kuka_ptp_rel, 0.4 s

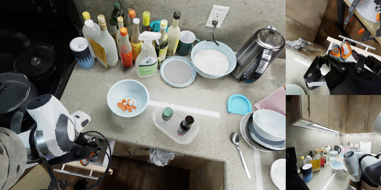R joints -8 11 39 -151 -33 139 11, 309 155 18, -10 -35 -93, -78 61 -14, 74. Camera 364 -84 805, 35 29 -89, 65 -76 1

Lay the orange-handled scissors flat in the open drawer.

PTP_REL {A1 5.00, A2 5.56, A3 -6.12, A4 0.24, A5 -10.35, A6 13.46, A7 15.20}
GRIP(34.5)
